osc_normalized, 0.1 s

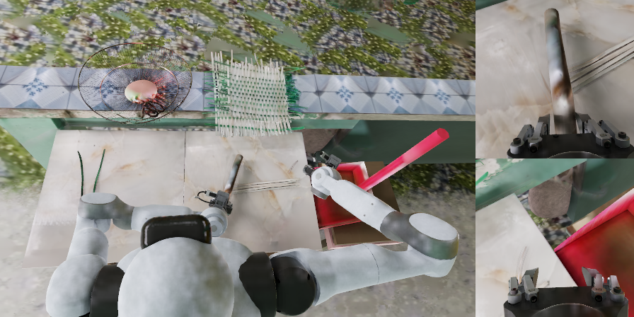R 437 -530 116, 46 -27 -85, -57 -82 -4, 64. L 363 -135 47, 52 -23 -82, -43 -90 -2, 38. Camera -27 -30 1217, 44 -14 -89, -10 -99 10

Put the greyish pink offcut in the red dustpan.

[0.027, 0.021, -0.004, -0.007, 0.012, 0.010, -0.46, -0.012, 0.005, -0.004, -0.001, 0.004, 0.012, 0.41]
